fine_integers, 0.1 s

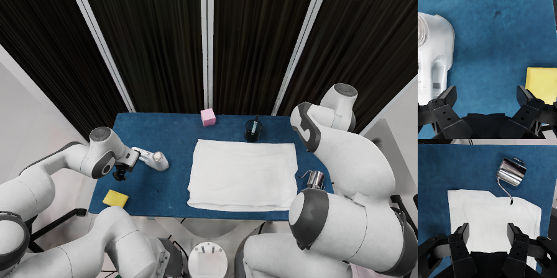R 442 -411 271, 0 0 -100, -100 -4 0, 55. L 340 381 126, 4 -1 -100, -96 26 -4, 85. Camera -94 -24 1147, 52 4 -85, 6 -100 -1
44212,-41149,27121,22688,-21722,31,5521,34036,38091,12590,-18938,24752,-411,8466

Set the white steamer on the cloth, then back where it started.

44210,-41146,27130,22688,-21718,7,5498,36944,36563,12887,-19178,24849,2,8500
